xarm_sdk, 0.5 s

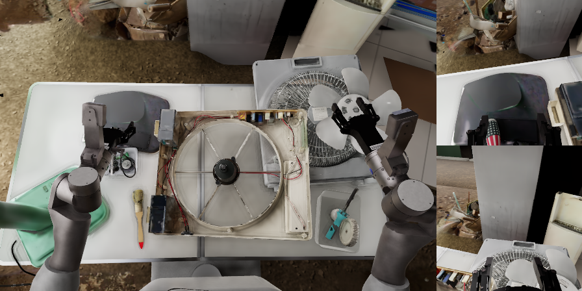R 469 -346 307, 94 23 -26, 24 -97 1, 58. L 474 254 169, 81 -7 -58, -11 -99 -4, 70. Camera 158 3 979, 30 -4 -95, -1 -100 4
right.set_servo_cartesian([469.0, -345.7, 307.5, 177.7, -75.1, 16.1])
right.set_gripper_position(705)
left.set_servo_cartesian([473.9, 254.2, 169.2, -176.3, -54.2, -9.5])
left.set_gripper_position(850)

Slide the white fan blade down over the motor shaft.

right.set_servo_cartesian([441.5, -352.6, 286.9, 230.4, -66.1, -43.8])
right.set_gripper_position(322)
